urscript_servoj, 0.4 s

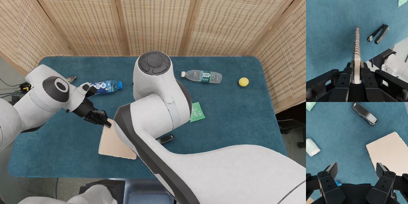R joints 23 -13 14 -140 10 132 102, 371 50 266, 3 11 -99, -90 44 2, 72. L joints -9 -5 23 -148 -30 110 -7, 323 219 170, -33 -59 -74, 2 -79 62, 9. Camera 157 8 879, 37 2 -93, 6 -100 0
servoj([0.3966, -0.2261, 0.2460, -2.4409, 0.1659, 2.2998, 1.7845]) # right
rq_move(40) # right
servoj([-0.1537, -0.0797, 0.4062, -2.5832, -0.5211, 1.9131, -0.1143]) # left
rq_move(228) # left

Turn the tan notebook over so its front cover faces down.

servoj([0.3778, -0.3224, 0.2383, -2.5656, 0.0007, 2.2902, 1.6086]) # right
servoj([-0.1551, -0.0554, 0.4101, -2.5911, -0.5893, 1.9499, -0.0790]) # left
rq_move(184) # left
